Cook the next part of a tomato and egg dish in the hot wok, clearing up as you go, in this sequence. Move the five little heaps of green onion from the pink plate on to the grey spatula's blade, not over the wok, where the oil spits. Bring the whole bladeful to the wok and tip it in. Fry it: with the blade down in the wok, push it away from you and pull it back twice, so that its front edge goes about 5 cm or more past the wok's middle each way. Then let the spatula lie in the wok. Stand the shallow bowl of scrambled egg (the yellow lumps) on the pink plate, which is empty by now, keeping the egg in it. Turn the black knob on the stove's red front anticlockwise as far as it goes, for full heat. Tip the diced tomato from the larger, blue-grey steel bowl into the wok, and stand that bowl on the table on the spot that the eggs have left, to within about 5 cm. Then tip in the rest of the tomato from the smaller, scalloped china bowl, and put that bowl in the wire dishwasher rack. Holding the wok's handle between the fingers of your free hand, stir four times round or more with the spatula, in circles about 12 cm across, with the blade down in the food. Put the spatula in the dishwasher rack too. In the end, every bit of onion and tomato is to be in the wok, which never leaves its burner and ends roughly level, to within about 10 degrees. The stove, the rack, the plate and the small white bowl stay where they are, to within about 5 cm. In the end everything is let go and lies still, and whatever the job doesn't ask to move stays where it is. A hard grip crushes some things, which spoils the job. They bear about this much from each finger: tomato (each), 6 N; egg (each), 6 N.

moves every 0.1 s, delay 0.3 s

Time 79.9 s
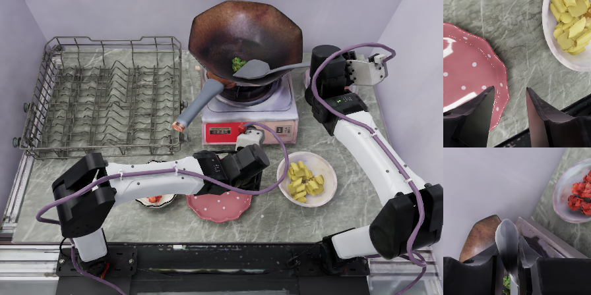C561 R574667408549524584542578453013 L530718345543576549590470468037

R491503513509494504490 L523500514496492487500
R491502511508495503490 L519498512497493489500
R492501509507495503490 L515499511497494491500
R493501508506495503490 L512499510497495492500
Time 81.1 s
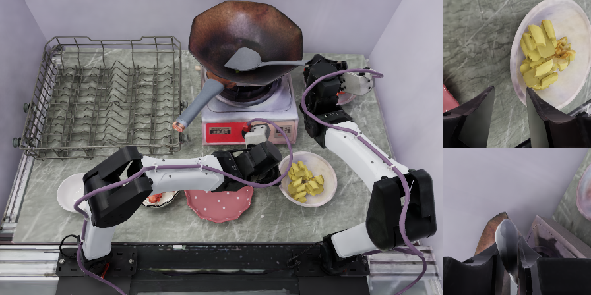C561 R571673415543512589539587470013 L544723351551570550585449486037

R495501503502496501490 L501500505
R495501503501497501490 L500500505
R496500502 L500501504
R497500501 L500501503
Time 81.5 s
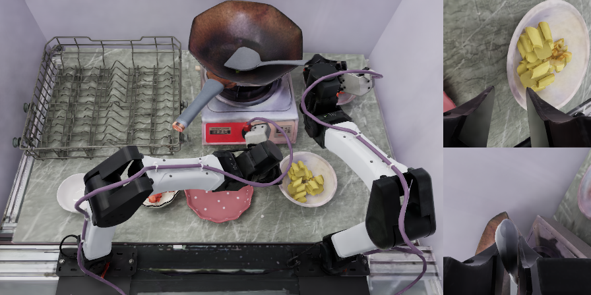C561 R571673415543511590538588471013 L545722352551570550584448487037

R498499501
hold
hold
hold
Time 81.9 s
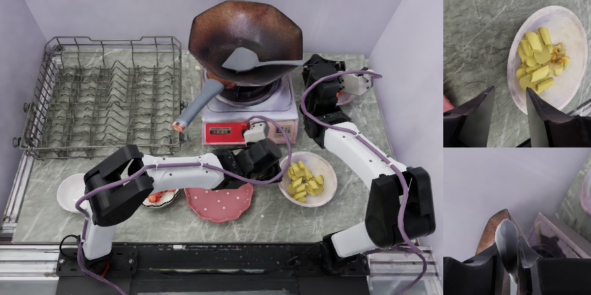C561 R570674415541511591539588472013 L545723353551569551584446488037

R500499500500500500540 L500500498500498500500
R500499500500500500540 L500500496500496500500
R500500500500500500540 L499500492500491500500
R500504500498500499509 L498500489501486501500
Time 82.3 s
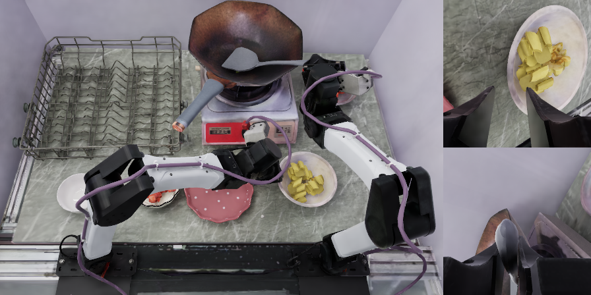C561 R570674416541511591538588472015 L545723353552569550583446489037

R500505499497500499505 L498500487501484502500
R500505499 L496501487501483503500
R498505495 L496504497501486503500
R496505492 L495510506501489503500
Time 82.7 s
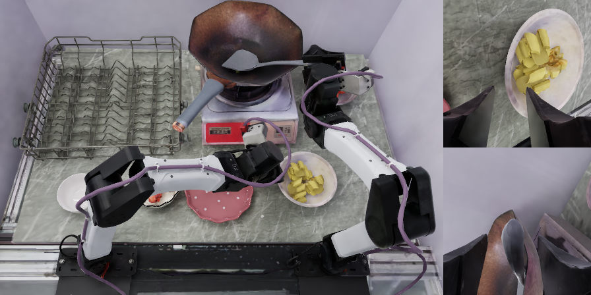C561 R570672416540509591537589475057 L546722352549569553583444495037

R491503481 L497518513501493504500
R488501470 L501522516501495504500
R486500458498500498500 L504521519502497503500
R489500452498501497500 L505517521503497502500
